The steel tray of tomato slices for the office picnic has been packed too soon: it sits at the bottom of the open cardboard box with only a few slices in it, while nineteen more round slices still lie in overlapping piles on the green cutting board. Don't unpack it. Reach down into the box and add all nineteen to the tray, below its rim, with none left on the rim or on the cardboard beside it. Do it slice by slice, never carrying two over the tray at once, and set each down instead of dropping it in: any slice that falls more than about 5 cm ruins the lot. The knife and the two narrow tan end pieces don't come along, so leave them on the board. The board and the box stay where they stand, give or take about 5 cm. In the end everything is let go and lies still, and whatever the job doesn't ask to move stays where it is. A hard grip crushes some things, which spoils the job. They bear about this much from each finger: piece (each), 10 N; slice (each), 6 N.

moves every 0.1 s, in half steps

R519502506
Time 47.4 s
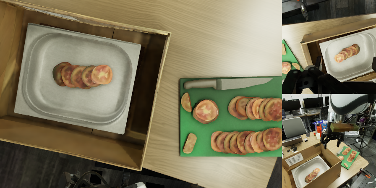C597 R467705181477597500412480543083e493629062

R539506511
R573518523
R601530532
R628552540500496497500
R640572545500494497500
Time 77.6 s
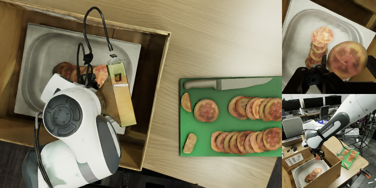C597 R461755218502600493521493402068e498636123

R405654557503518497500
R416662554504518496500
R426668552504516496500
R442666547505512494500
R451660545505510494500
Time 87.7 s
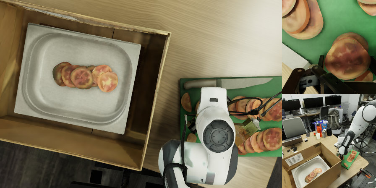C597 R536807205504600502426504433075e521651138

R492458482
R489470476494500503500
R490480475494500503500
R490484475493500505500
R492484476494500503500
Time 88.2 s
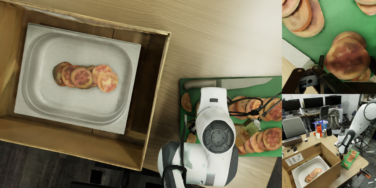C597 R536804205504600502426504432075e520649136

R493484481
R496484486
R497490492
R498496496
hold
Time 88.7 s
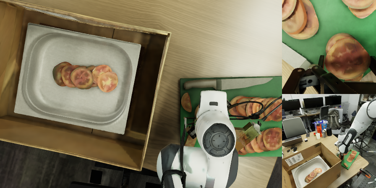C597 R535802202503600500426502433075e520646134

R500504503
R502506504
R502504504
R502504504
R502504504
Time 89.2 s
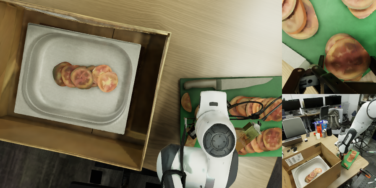C597 R535802202503600500426502432075e520646134

R502504504
R502504504
R502504504
R502504504
R502504504
R502504504
R502504504
R502504504
R502504504
R500502503
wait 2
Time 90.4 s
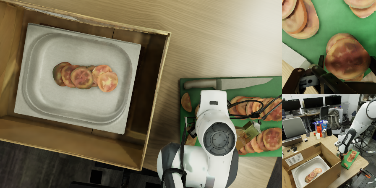C597 R535802203503600500426502432075e520646134

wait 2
R500478500
R500454500
R497412500
R496376496
R485334492
R478310488497496500500
